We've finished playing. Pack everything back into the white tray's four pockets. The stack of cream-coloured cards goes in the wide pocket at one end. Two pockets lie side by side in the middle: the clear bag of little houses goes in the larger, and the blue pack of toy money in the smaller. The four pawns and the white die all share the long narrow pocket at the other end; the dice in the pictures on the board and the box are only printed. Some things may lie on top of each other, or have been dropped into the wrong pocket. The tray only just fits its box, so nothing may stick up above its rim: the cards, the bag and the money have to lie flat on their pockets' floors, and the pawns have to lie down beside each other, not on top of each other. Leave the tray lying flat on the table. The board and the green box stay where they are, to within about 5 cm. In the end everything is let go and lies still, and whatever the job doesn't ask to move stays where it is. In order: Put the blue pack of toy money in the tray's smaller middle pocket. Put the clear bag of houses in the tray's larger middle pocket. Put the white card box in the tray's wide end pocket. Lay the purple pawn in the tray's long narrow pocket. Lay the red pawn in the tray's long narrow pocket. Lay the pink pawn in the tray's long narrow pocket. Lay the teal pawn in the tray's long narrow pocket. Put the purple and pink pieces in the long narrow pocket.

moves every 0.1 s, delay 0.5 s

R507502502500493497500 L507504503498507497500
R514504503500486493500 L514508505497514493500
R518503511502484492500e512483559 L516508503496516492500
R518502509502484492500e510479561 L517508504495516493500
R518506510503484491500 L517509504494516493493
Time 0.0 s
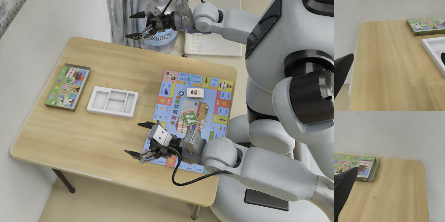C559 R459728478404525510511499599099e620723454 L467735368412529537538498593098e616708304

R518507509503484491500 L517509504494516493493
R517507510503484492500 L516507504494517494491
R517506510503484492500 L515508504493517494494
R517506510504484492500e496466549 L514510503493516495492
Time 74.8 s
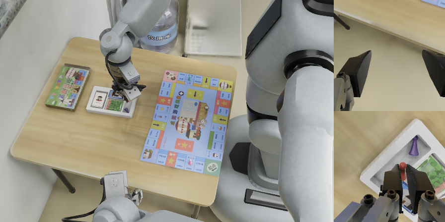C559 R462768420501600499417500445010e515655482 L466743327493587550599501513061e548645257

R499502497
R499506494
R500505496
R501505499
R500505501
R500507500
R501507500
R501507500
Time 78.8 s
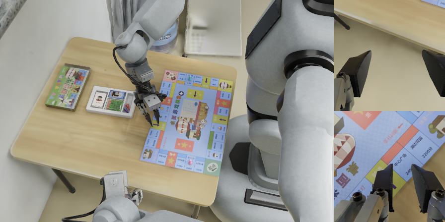C559 R490765392522587456411500454024e526671492 L466743327493587550599501513061e548645257

R523500479489503495500
R522502480490503496500
R520502480490502496500
R520503482491501496500
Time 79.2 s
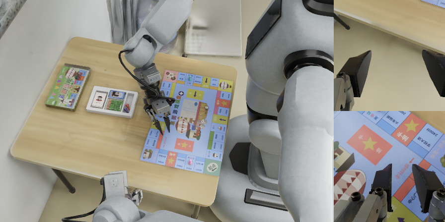C559 R499765383527577442410500457025e531679493 L466743327493587550599501513061e548645257

R513503487493502497500
R509504490495502498500e511514498
R507506493496502498500
R506505494496501498500
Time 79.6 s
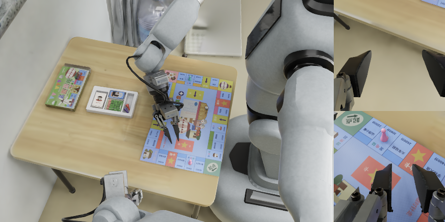C559 R507765374529565430408499461025e537686494 L466743327493587550599501513061e548645257

R504504495496501498500
R503504494497501499500
R504504494497501499500
R504503494497501499500
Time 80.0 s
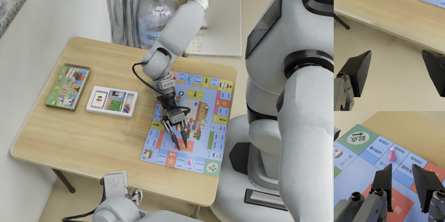C559 R513766369530557424407500463025e541691494 L466743327493587550599501513061e548645257

R504504495497501499500
R502502496
R500501498
R499500498
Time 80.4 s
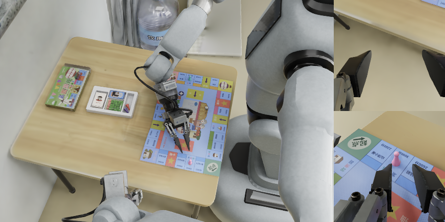C559 R516767367531553421407500464025e543694493 L466743327493587550599501513061e548645257

R498500498
hold
hold
hold
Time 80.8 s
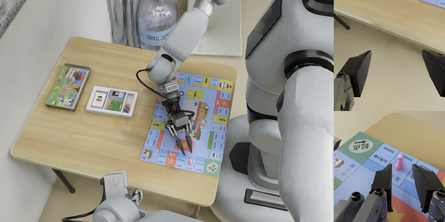C559 R517768366531550419407500464025e545696492 L466743327493587550599501513061e548645257

hold
R502504496
R505508493
R506507495
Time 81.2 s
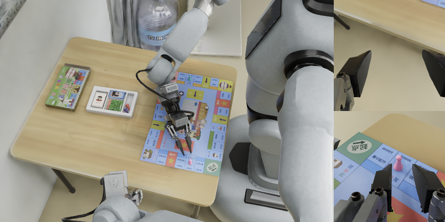C559 R517768365531550419406500465025e544696492 L466743327493587550599501513061e548645257

R505507496
R503507496
R505507495
R504505497
R503505497
R503506496
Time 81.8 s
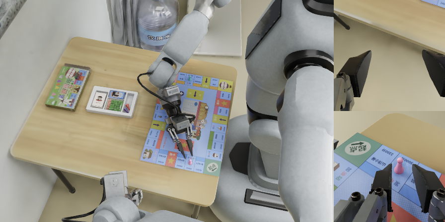C559 R518770363530550419406499465025e544697491 L466743327493587550599501513061e548645257

R504507496
R503505498
R502503499
R502503499
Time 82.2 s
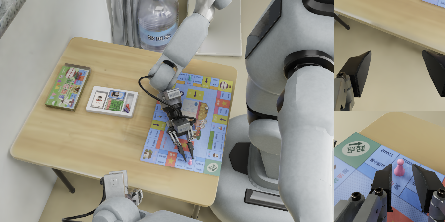C559 R518772361530549419406499465025e544698489 L466743327493587550599501513061e548645257

R502502500501500500483
R502502501501500500483
R502501501500500500488
R502501501
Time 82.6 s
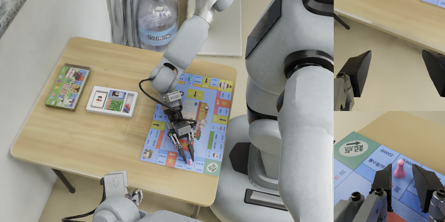C559 R519773360530549419406499465025e544699488 L466743327493587550599501513061e548645257

R502501501
hold
hold
hold
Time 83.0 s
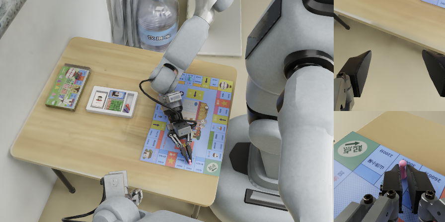C559 R519774359530550419406499465010e544699488 L466743327493587550599501513061e548645257

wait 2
R500493500
R500485500
R494476505504499502500
R488471510508498504500
R480475517510497506500
R476483522512496506500
R479490520510497505500
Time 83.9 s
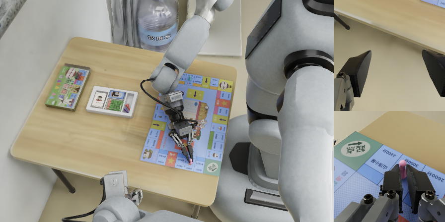C559 R520773360530550419406500465010e544698489 L466743327493587550599501513061e548645257

R479494520509497505500
R479498524511497505500
R478498521510498505500
R478498520511497505500e489488497
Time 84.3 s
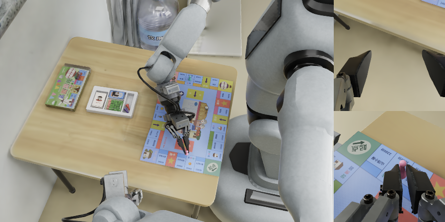C559 R515765366530562427407500463010e540691492 L466743327493587550599501513061e548645257

R477500524512497506500e488487496
R476496519509498506500
R477498522510497505500
R476500524512497506500
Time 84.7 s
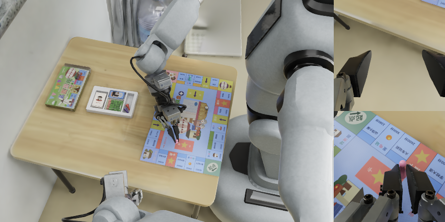C559 R506763375527574439409500459010e534683494 L466743327493587550599501513061e548645257

R477499521510498506500
R478498522510498505500
R476499525512497506500
R477498521510497506500
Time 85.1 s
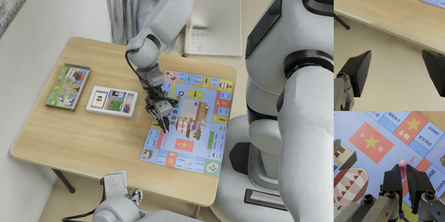C559 R498764385524585452411500455010e530677493 L466743327493587550599501513061e548645257

R479499521510497506500
R477500526511498507500
R479498521510498506500
R479498522510498506500
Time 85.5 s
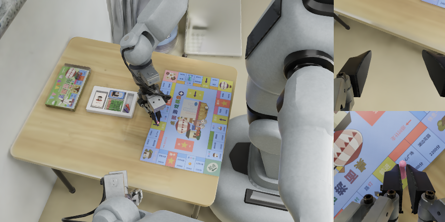C559 R489764395518593468412500452010e525671491 L466743327493587550599501513061e548645257

R476499524511497507500
R478499522510498506500
R481500519509498505500
R482502519508498505500e492485492
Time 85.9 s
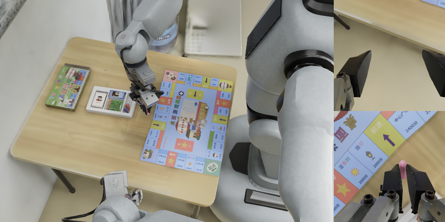C559 R480764405510598483414499449010e521664489 L466743327493587550599501513061e548645257

R483502517507498505500e493486493
R485501515506498504500
R492500507503499502500
R494501505503500502500
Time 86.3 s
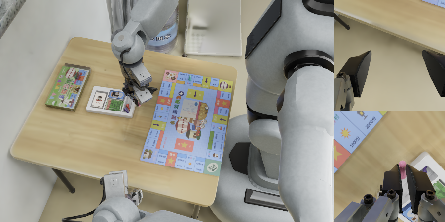C559 R472764414501600497416500445010e519659487 L466743327493587550599501513061e548645257

R493502505503499503500
R493502505503499502500
R493502505503499502500
R493502504503500502500
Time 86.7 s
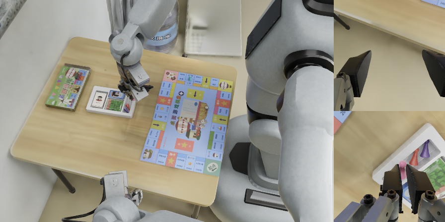C559 R466765421496600506418500443010e516656484 L466743327493587550599501513061e548645257

R494502504502500502500
R494502504502499502500
R496501503
R498500500
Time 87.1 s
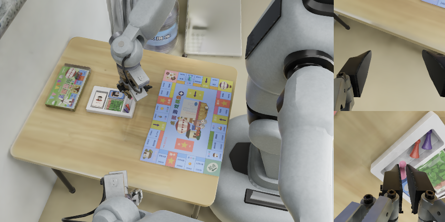C559 R464767423493599511418500442010e516655483 L466743327493587550599501513061e548645257

R498499499
R498499499
R498499499
R499499499
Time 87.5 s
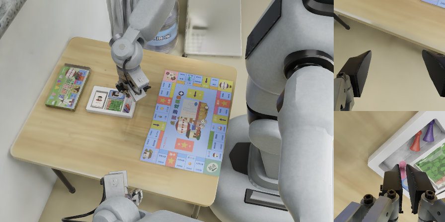C559 R462768425490599514419500442010e515655482 L466743327493587550599501513061e548645257

hold
hold
R499504497
R499507494500501500500
R500508495
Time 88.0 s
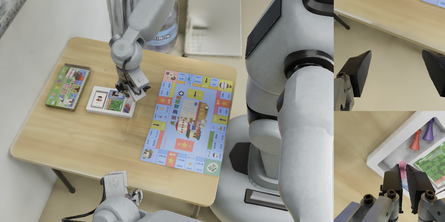C559 R462768425490598514419500442010e515655482 L466743327493587550599501513061e548645257

R501506498
R500506501
R500506501
R501507501
R501507501
R501508501
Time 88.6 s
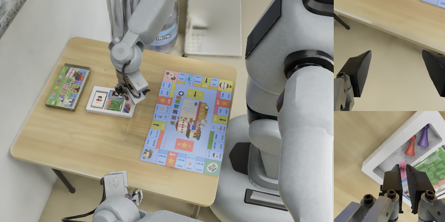C559 R461770423490599514419500442010e515657480 L466743327493587550599501513061e548645257

R501506500
R501504500
R501502501500500500504
hold
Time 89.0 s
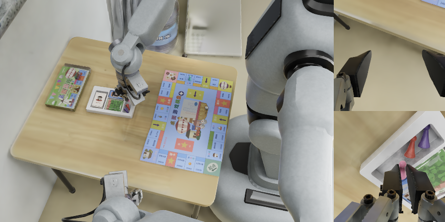C559 R461772424490598514418500442010e515658480 L466743327493587550599501513061e548645257

hold
R501501501
hold
hold
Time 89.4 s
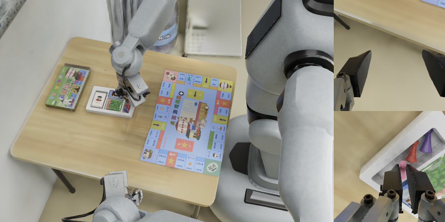C559 R461773423490598514418500442010e515659479 L466743327493587550599501513061e548645257

hold
hold
hold
hold
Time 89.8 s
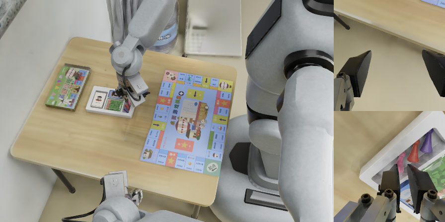C559 R461773423490598514418500442013e515659480 L466743327493587550599501513061e548645257

R505488502498501498500
R509476505496503497500
R515476510491505495500
R525484512486507492500
R518493510491505495500
R517496509491504495505
R527497509486505493505
R517499514491505495500
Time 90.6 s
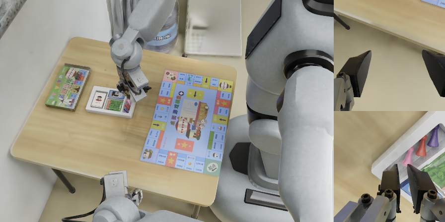C559 R465769425494599510417500445013e517657484 L466743327493587550599501513061e548645257

R519499510490505496500
R526497508486506494500
R518500514491505495500
R517499509490505496506
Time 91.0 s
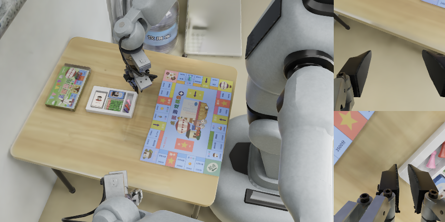C559 R474765430504600493413500451016e525657497 L466743327493587550599501513061e548645257

R524497510485507495506
R518501515491505496500
R518500511491505497500
R524496510485506496500
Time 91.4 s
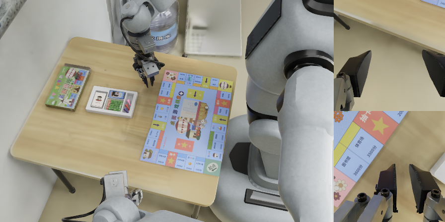C559 R483766436511597478409501458018e537659509 L466743327493587550599501513061e548645257

R519501515491505496500
R517501513491505497500
R523497512485506496500
R519502516491506496500
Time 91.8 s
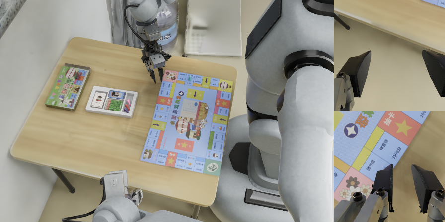C559 R491765440514591462406500465023e548660517 L466743327493587550599501513061e548645257

R517502514491506497500
R522497512485506498500
R518503517491506497500
R514504514492505498500
